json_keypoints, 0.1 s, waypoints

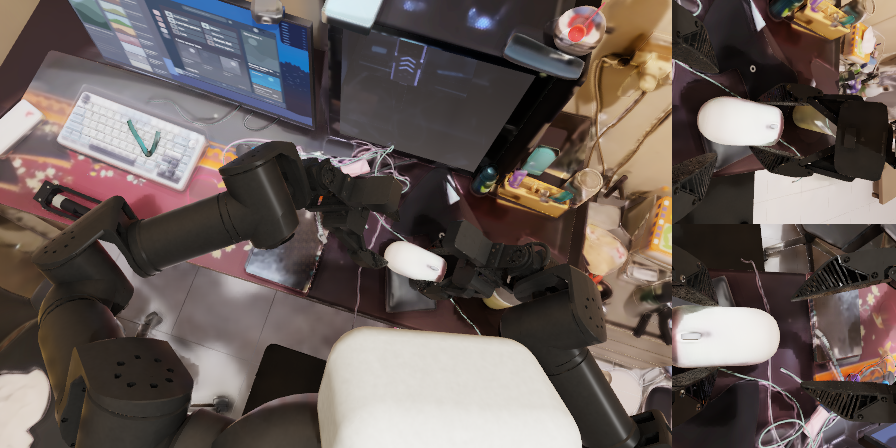R 368 -29 105, 7 56 -83, 99 -12 1, 61. L 382 42 153, 1 -64 -77, -100 -2 1, 80. Camera 104 65 1052, 30 9 -95, 30 -95 0
{"right": {"points": [359.2, -96.6, 203.7, 327.5, -24.6, 104.5, 407.5, -34.0, 104.9]}, "left": {"points": [381.1, 118.9, 244.9, 332.0, 41.0, 153.2, 431.7, 43.3, 152.2]}}

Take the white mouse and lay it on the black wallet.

{"right": {"points": [316.6, -100.6, 144.9, 303.4, -23.4, 46.7, 373.4, -47.7, 46.2]}, "left": {"points": [411.1, 155.5, 226.4, 384.4, 73.8, 133.7, 462.9, 87.4, 133.3]}}
